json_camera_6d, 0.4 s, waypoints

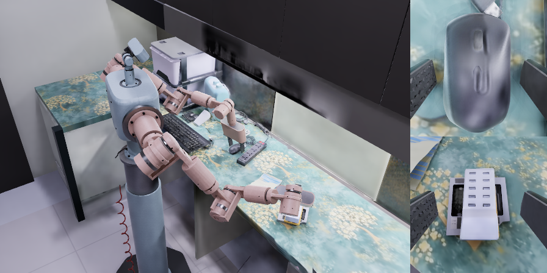R 392 281 1656, 24 29 93, 93 20 -30, 81. L 179 60 2163, 18 70 69, 69 40 -60, 81. Camera 1292, 0 -83 -56
{"right": {"position": [0.392, 0.281, 1.656], "rotation": [0.273, -0.935, 0.226, 0.932, 0.200, -0.302], "gripper": 0.081}, "left": {"position": [0.179, 0.060, 2.163], "rotation": [0.697, -0.587, 0.413, 0.693, 0.404, -0.597], "gripper": 0.081}}

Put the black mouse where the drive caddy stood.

{"right": {"position": [0.390, 0.283, 1.657], "rotation": [0.277, -0.934, 0.226, 0.933, 0.205, -0.297], "gripper": 0.082}, "left": {"position": [0.180, 0.062, 2.165], "rotation": [0.702, -0.584, 0.408, 0.688, 0.408, -0.600], "gripper": 0.082}}
